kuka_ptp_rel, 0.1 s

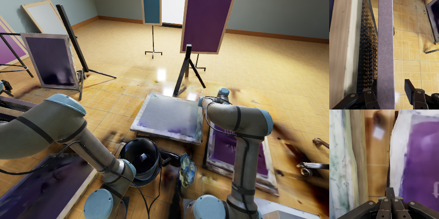R joints -97 -139 -74 -58 91 4, 724 -458 144, 1 0 -100, -20 -98 0, 0. L joints -22 -112 -64 -72 81 -15, 446 854 561, 31 29 -91, 95 -20 25, 50. Camera -109 -35 1099, 70 1 -72, 4 -100 2

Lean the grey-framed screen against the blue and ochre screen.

R: GRIP(0.4)
L: PTP_REL {A1 0.09, A2 0.02, A3 0.42, A4 -0.44, A5 -0.05, A6 0.06}
L: GRIP(50.2)
